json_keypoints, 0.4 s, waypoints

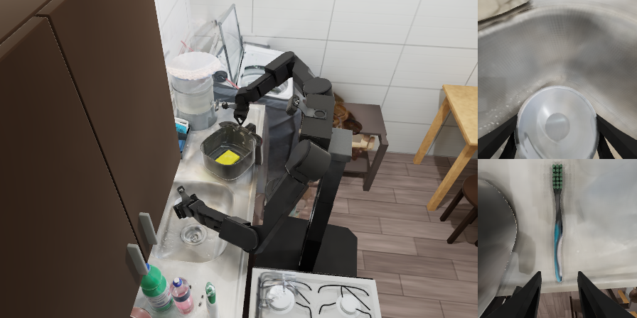R 487 -313 225, 1 0 -100, 1 -100 0, 39. L 652 201 96, 62 -45 -64, -59 -81 -1, 74. Base. Camera 156 1113 1470, 16 -67 -73, -97 -24 0
{"right": {"points": [485.8, -312.7, 344.8, 486.8, -282.9, 224.9, 487.3, -342.3, 224.8]}, "left": {"points": [577.3, 255.2, 172.2, 624.4, 163.1, 95.5, 679.8, 238.6, 96.0]}, "base": [0.0, 0.0, 0.000]}

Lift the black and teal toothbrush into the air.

{"right": {"points": [485.5, -312.3, 344.5, 485.7, -281.8, 224.6, 486.8, -341.5, 224.3]}, "left": {"points": [575.5, 254.8, 170.7, 616.6, 152.0, 95.0, 686.4, 249.3, 95.4]}}
